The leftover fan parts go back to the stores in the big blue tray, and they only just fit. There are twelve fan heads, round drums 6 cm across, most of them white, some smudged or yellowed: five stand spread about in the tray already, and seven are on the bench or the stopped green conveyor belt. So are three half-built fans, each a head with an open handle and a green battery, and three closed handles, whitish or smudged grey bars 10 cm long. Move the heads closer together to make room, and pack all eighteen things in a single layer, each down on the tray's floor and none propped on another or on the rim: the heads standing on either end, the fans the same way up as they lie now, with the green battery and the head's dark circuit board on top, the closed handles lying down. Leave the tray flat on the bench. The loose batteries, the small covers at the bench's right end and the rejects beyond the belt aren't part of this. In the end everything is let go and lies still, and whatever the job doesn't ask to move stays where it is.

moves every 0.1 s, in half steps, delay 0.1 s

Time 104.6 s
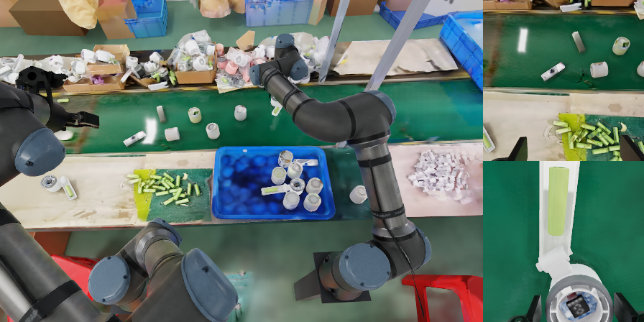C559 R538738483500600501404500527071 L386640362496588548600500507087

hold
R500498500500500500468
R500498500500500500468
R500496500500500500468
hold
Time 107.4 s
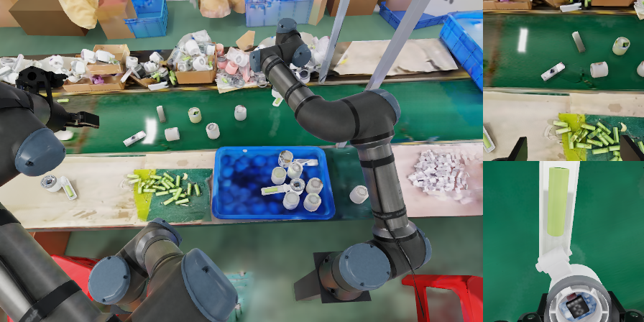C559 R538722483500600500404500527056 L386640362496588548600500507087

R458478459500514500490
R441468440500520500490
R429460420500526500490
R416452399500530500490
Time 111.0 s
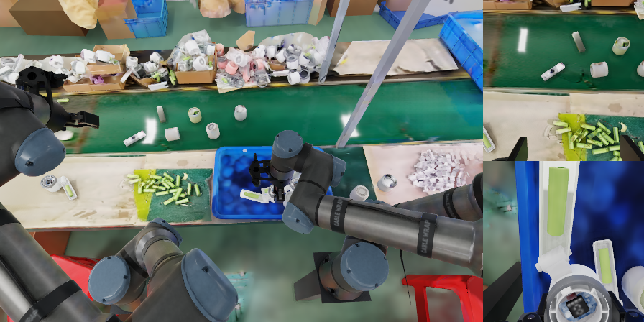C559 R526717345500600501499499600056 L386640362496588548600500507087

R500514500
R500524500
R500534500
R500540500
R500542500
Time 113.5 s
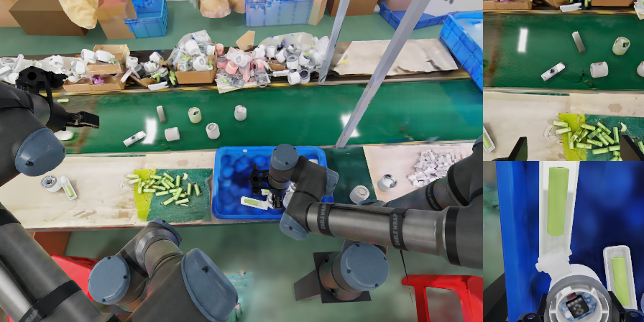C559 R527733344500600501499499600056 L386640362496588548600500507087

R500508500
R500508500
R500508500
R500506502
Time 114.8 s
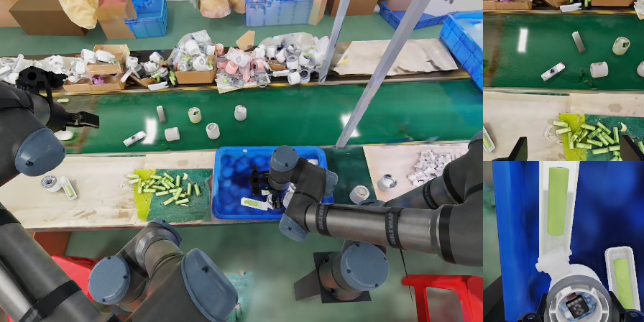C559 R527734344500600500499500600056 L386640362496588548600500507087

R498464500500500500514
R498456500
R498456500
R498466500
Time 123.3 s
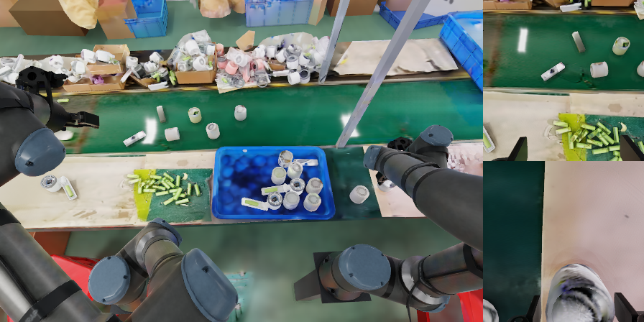C559 R641735364500600500600500506071 L386640362496588548600500507087

R500500500500500500468
hold
R500488500500500500477
R500476498500500500480
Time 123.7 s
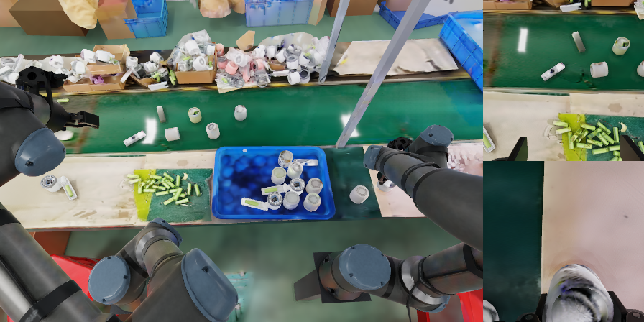C559 R641735364500600500600500506059 L386640362496588548600500507087

R500464500500500500480
R500456500500500500480
R500462500
R500460500
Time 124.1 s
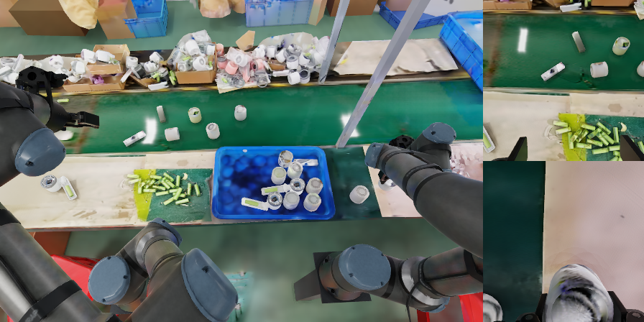C559 R641731364500600500600500506059 L386640362496588548600500507087

R500458500
R500454500
R500452500
R500458500
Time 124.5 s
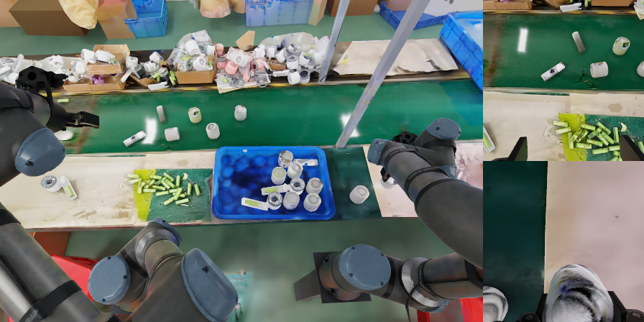C559 R641726364500600500600500506059 L386640362496588548600500507087

R500470500
R500480500
R500490500
R500494500
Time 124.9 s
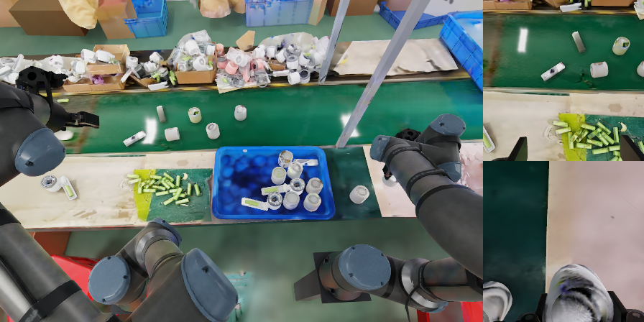C559 R641723363500600500600500506059 L386640362496588548600500507087

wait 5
R486496499500498500490
R446488495500490500490
R395478488500478500490
R341470470500466500490
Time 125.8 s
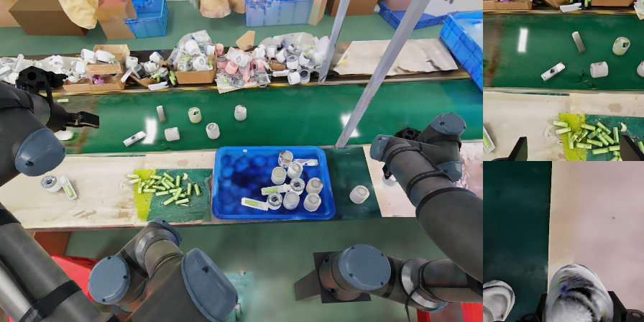C559 R638721363500600500600500508059 L386640362496588548600500507087

R305468450500456500490
R292474429500450500490
R303484414500450500490
R331494412500454500490
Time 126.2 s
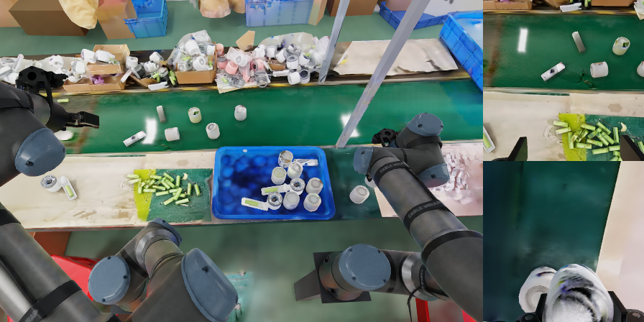C559 R615717358500600501597500526059 L386640362496588548600500507087

R376502426500464500490
R421504447498476500490
R456506467498486500490
R477504483498492500490
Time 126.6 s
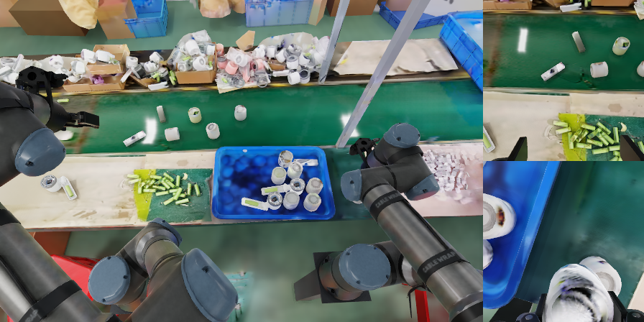C559 R600717350500600500592500539059 L386640362496588548600500507087

R488504491
R494504496
R496502496
R498502498
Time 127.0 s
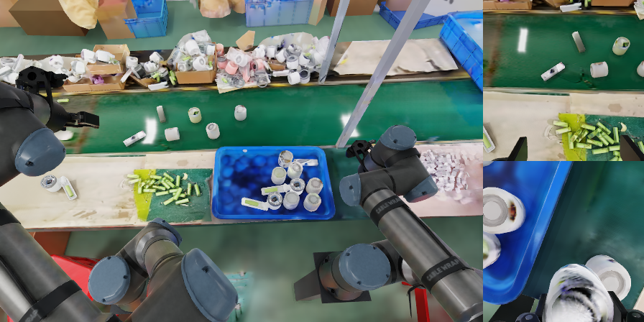C559 R599717349500600500591500541059 L386640362496588548600500507087

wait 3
R487498519500494500490
R448490565500478500490
R393488622502460500490
R334490670502442500490
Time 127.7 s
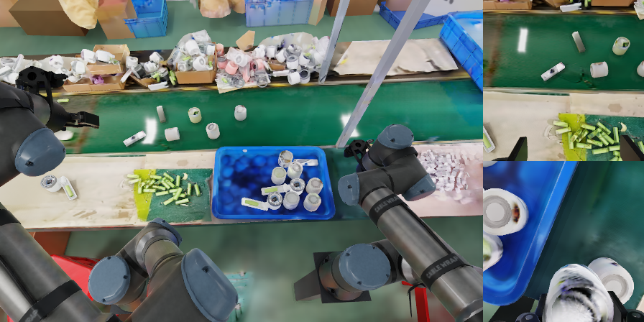C559 R596717352500600500589500545059 L386640362496588548600500507087

R353494645502450500490
R333504646502448500490
R355510616500456500490
R393508584500468500490
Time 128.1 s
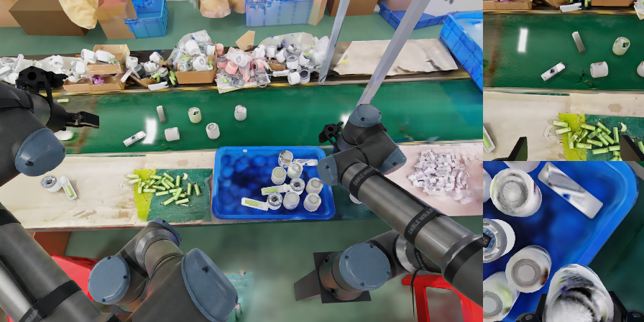C559 R577716371500600500577500564059 L386640362496588548600500507087

R429506554500478500490
R460504530500488500490
R479500515
R490500507
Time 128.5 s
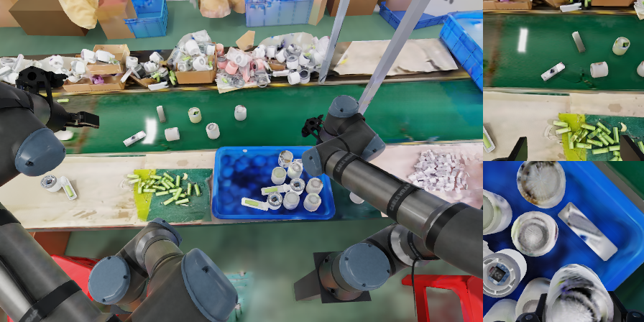C559 R569717377500600500571500570059 L386640362496588548600500507087

R496498506
R498498504
hold
hold
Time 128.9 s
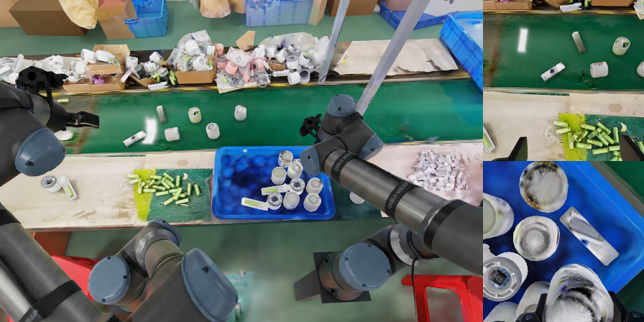C559 R568717377500600500571500571059 L386640362496588548600500507087

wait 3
R502512498
R502524498
R502536498
R502544498
R500544498
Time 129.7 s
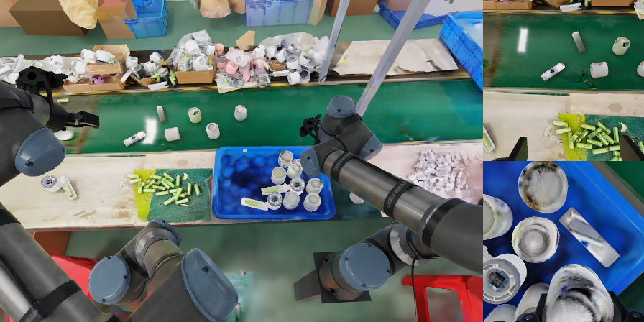C559 R568720377500600500571500571059 L386640362496588548600500507087

R500542500
R500538500
R500534500
R500532498
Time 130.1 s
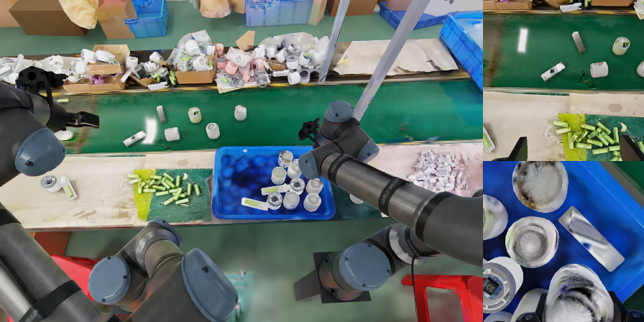C559 R568724377500600500571500571059 L386640362496588548600500507087

R502530498
R502528498
R502526498
R502524498
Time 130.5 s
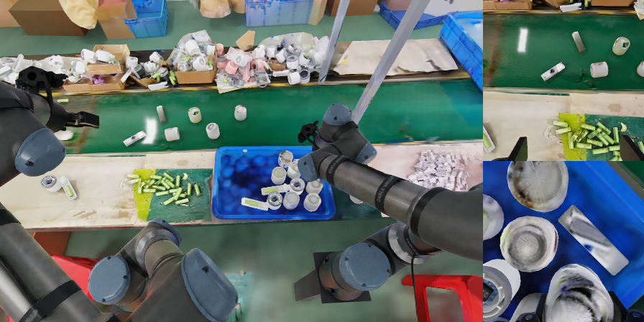C559 R568728377500600500571500571059 L386640362496588548600500507087

R500522498
R500518498
R500518498
R500516498
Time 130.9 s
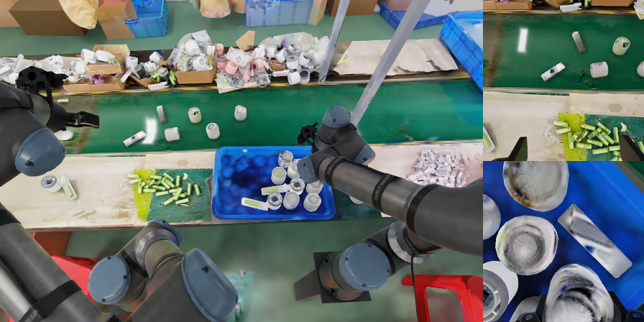C559 R568730377500600500571500571059 L386640362496588548600500507087

R500514498
R500514498
R500512498
R500512498
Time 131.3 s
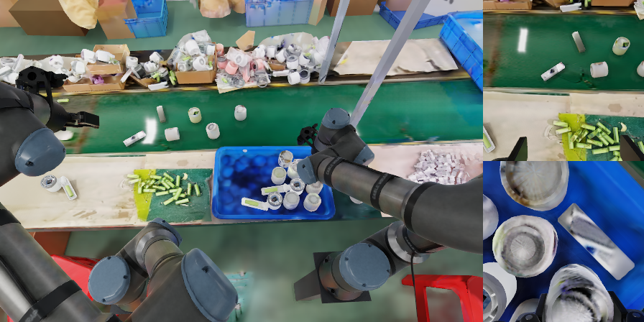C559 R568731377500600500571500570059 L386640362496588548600500507087

R500510498
R500510500
R500510500
R500510500
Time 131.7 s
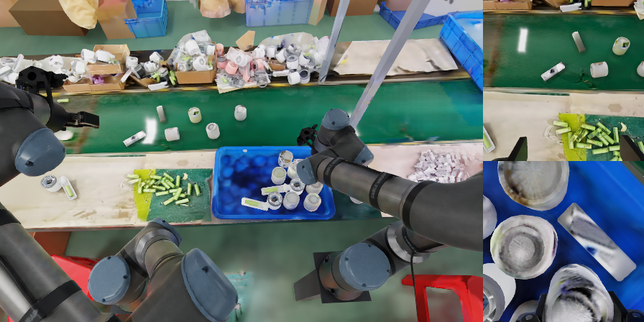C559 R568732377500600500571500570059 L386640362496588548600500507087

R502510498
R502510498
R502510498
R502510498
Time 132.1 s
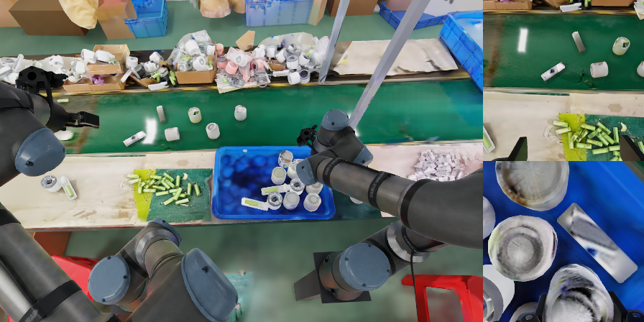C559 R568733377500600500571500571059 L386640362496588548600500507087

R502508498
R500506498
R500506498
R500504498
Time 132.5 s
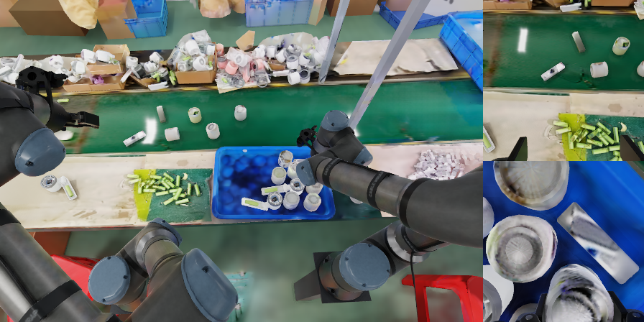C559 R568734377500600500571500571059 L386640362496588548600500507087

hold
hold
hold
R500500500500500500514
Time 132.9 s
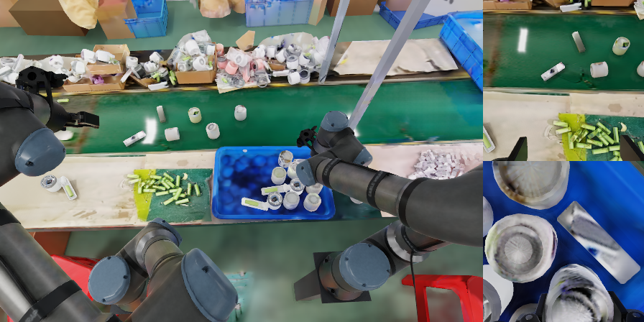C559 R568735377500600500571500570059 L386640362496588548600500507087

R500498500500500500512
R500486500500500500512
R500474500500500500512
R500462500500500500512
